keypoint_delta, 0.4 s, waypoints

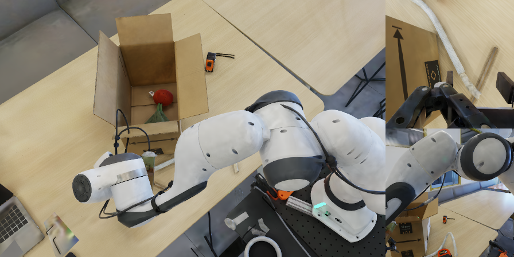R -164 1081 371, 34 85 39, -6 44 -90, 55. Camera 1228, -1 89 45, 100 1 0

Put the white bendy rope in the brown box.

R474537522485500509511497498
